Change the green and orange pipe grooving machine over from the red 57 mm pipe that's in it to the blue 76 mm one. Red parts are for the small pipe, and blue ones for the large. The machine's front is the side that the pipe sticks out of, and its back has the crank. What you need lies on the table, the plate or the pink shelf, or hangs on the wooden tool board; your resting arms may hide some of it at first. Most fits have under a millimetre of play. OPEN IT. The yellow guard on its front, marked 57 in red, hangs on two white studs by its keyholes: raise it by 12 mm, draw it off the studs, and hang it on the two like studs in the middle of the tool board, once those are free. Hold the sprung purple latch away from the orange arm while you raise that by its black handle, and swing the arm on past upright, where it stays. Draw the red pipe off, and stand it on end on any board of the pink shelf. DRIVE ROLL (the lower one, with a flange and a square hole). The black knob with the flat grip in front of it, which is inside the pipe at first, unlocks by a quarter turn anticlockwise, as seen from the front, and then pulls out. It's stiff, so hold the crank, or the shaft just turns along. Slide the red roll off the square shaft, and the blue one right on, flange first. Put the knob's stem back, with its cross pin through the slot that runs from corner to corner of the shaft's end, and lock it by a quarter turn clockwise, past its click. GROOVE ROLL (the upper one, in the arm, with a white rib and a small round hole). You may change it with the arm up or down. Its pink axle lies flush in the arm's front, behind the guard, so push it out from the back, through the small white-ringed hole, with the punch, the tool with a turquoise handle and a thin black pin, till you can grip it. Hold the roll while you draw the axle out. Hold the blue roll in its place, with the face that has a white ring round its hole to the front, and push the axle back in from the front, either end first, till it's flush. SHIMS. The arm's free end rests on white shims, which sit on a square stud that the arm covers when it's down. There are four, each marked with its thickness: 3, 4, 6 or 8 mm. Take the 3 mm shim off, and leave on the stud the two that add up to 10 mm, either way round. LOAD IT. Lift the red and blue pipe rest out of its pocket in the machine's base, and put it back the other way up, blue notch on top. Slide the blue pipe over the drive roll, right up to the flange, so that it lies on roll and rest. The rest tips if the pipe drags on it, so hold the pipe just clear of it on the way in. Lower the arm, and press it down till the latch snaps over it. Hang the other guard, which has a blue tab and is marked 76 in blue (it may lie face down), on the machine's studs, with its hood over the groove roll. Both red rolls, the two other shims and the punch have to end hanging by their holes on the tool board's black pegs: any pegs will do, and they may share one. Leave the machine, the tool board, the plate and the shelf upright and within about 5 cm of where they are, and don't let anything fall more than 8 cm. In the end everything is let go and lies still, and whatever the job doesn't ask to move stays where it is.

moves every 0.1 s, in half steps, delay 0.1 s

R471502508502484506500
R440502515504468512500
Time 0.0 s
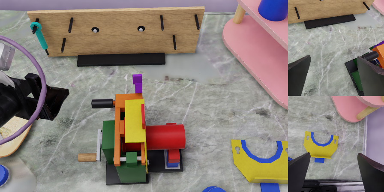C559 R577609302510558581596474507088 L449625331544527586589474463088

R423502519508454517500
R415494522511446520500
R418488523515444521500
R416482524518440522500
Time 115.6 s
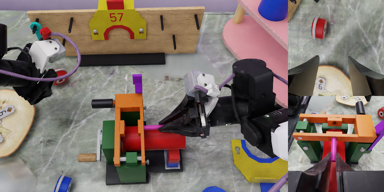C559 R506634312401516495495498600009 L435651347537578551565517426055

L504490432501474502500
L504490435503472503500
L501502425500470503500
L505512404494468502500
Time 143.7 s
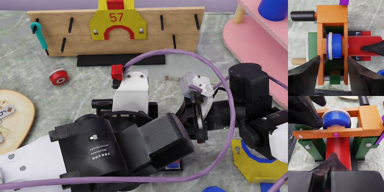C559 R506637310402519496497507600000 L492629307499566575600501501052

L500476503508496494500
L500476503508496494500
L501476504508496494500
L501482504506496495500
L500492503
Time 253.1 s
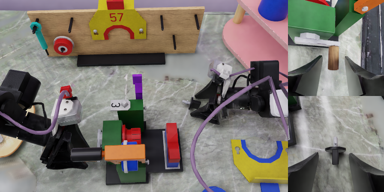C559 R532668344409534524527503596057 L468650299587548487504466406044

R484394480505486506500
R469388458506476511500
R440394445502476509500
R418398446498478504500
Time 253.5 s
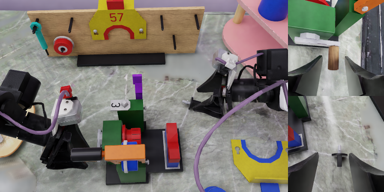C559 R531655342408533522524502597057 L468650299587548487504466406044

R402412448502478506500
R403426453506480508500
R417438464509484511500
R440454477510488510500
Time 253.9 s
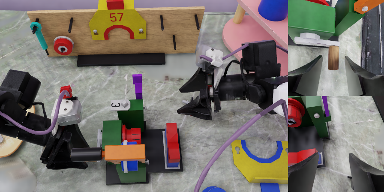C559 R517644334405529511512501599057 L468650299587548487504466406044

R452478459506490511500
R459496440504490512500
R460508422503488513500
R463498438507488512500
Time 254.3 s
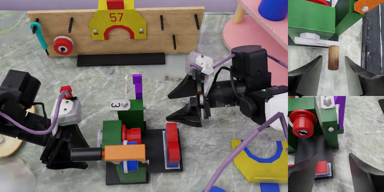C559 R511643326404526506507502600057 L468650299587548487504466406044

R462490456508490509500
R462486469507490505500
R462490466504492502500
R466496468502492499500
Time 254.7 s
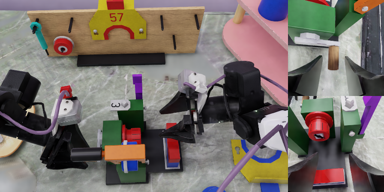C559 R506645318403523501502503600057 L468650299587548487504466406044

R474500475
R479500484500498497500
R482502487
R483500488
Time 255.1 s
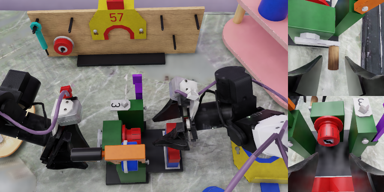C559 R503646314403523498499504600057 L468650299587548487504466406044

R484502487503500497500
R483500488503500497500
R485498491
R489496496
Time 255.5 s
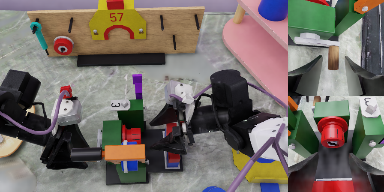C559 R501647312403524496498506600057 L468650299587548487504466406044

R492494499
R493494501
R493492501
R494492499
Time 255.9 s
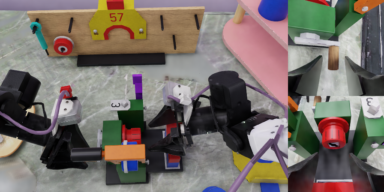C559 R500647311403525496498506600057 L468650299587548487504466406044

R497494500
hold
hold
hold
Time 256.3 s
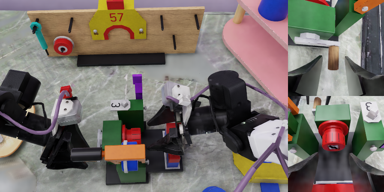C559 R500646311403525497498504600057 L468650299587548487504466406044

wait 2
R486502508500502500500
R473502514503504500500
R474502516
R470504517
R471504521501502502500
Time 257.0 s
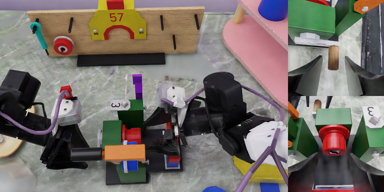C559 R497646311403525498498502600057 L468650299587548487504466406044

R469502520
R471500515
R476498514501500502500
R478498510501498502500
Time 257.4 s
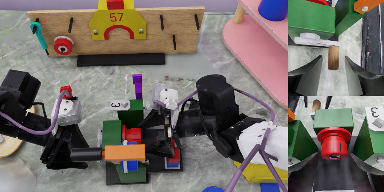C559 R494648311403525497498503600057 L468650299587548487504466406044

R479502509498496501500
R479504506
R481500508
R485496510
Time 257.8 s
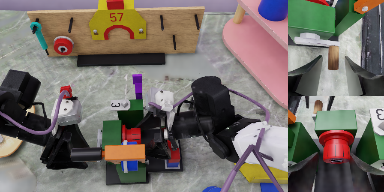C559 R492649310403525496497504600057 L468650299587548487504466406044

R487496513
R490496513
R490498513
R492498512
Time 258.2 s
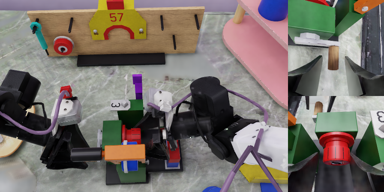C559 R492649310403525496497504600057 L468650299587548487504466406044

R492498509
R495496507
R497494505
R498496501
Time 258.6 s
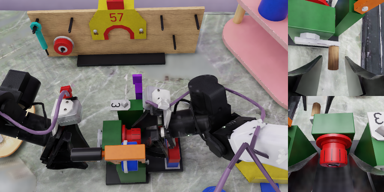C559 R491649311403525496497504600057 L468650299587548487504466406044

hold
hold
hold
R500502497500498500477
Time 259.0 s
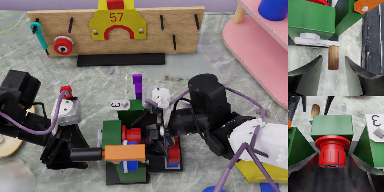C559 R490648311403524496497503600057 L468650299587548487504466406044

R502502499500498500477
R502502499500498500483
R501502502500500500489
R500502500500500500489
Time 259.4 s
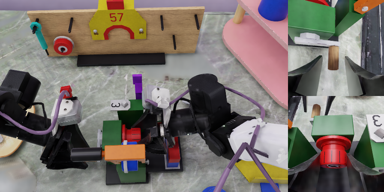C559 R490648311403524495496504600046 L468650299587548487504466406044

R500502500500500500489
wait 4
R521506491497496500490
R536510484496494498490
R538510480496492498490
R545508479496494498490
R549508481495496497490
R555506482493496498490
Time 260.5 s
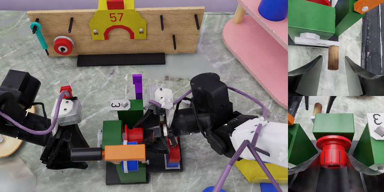C559 R492648311403524493494502600046 L468650299587548487504466406044

R557506485490498498490
R557506488490502498490
R542506492495504497490
R535504492497504497490
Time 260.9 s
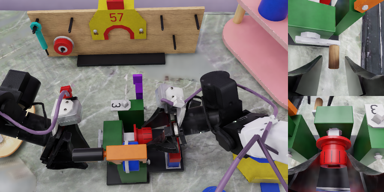C559 R497648311403523492493503600046 L468650299587548487504466406044

R533504496497504497490
R536504500497506497490
R530504499497506497490
R524504498497506497490
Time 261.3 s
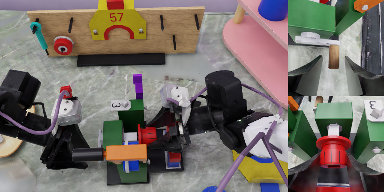C559 R500648311403523492493504600046 L468650299587548487504466406044

R522504498499506496490
R519502498499506496490
R517502496499506496490
R517502496499506496490
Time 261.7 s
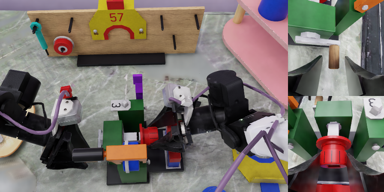C559 R500649312403523492493504600046 L468650299587548487504466406044

R515502496499506496490
R507496497
R500494500
R498494501
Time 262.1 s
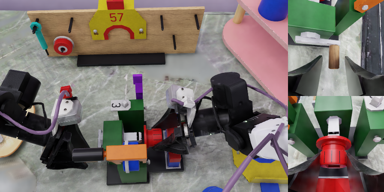C559 R503649311403525495496505600046 L468650299587548487504466406044

hold
hold
R521482504493512495490
R545466505487526487490
R557428516490542488490
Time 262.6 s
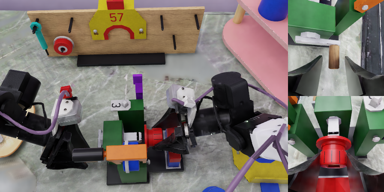C559 R503649311403526496497505600046 L468650299587548487504466406044

R556400522493552488490
R550412524492556493490
R545434528489560496490
R540464550488564502490
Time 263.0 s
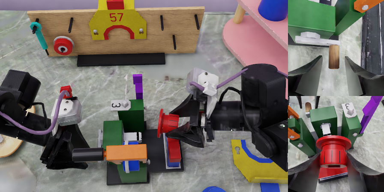C559 R511633314406529519520501598046 L468650299587548487504466406044

R537486562489566506490
R529504574491566508490
R522502585495568509490
R517488594503568510490
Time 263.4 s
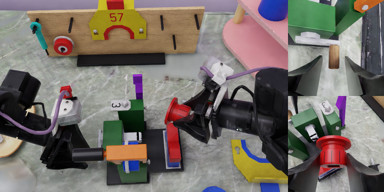C559 R517631320416532543547505588046 L468650299587548487504466406044

R514482600508566509490
R509486598508564507490
R509486598508564504490
R508484596510564502490
